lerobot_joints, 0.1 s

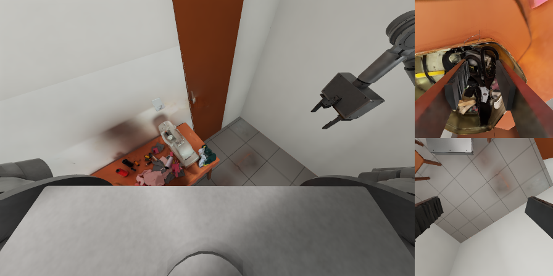R joints 13 22 14 -110 101 120 -28, 427 -526 633, -1 -1 -100, 100 0 -1, 96. L joints 139 51 -82 -101 -17 52 -17, 137 697 90, -4 2 -100, -40 -92 0, 31. Torso joints 340. Base. Camera 62 -1 1038, 53 0 -85, 0 -100 0
{"right_j1.pos": 13.0, "right_j2.pos": 22.4, "right_j3.pos": 14.1, "right_j4.pos": -110.4, "right_j5.pos": 101.4, "right_j6.pos": 119.6, "right_j7.pos": -28.1, "right_grip.pos": 100, "left_j1.pos": 139.4, "left_j2.pos": 51.5, "left_j3.pos": -81.6, "left_j4.pos": -100.6, "left_j5.pos": -17.2, "left_j6.pos": 52.3, "left_j7.pos": -17.0, "left_grip.pos": 32, "t1.pos": 340.0, "forward.pos": 0.0, "left.pos": 0.0, "turn_left.pos": 0.0}

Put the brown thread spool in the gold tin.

{"right_j1.pos": 13.0, "right_j2.pos": 22.4, "right_j3.pos": 14.1, "right_j4.pos": -110.4, "right_j5.pos": 101.4, "right_j6.pos": 119.6, "right_j7.pos": -28.1, "right_grip.pos": 100, "left_j1.pos": 133.2, "left_j2.pos": 47.9, "left_j3.pos": -77.7, "left_j4.pos": -102.9, "left_j5.pos": -19.8, "left_j6.pos": 58.0, "left_j7.pos": -15.6, "left_grip.pos": 32, "t1.pos": 340.0, "forward.pos": 0.0, "left.pos": 0.0, "turn_left.pos": 0.1}
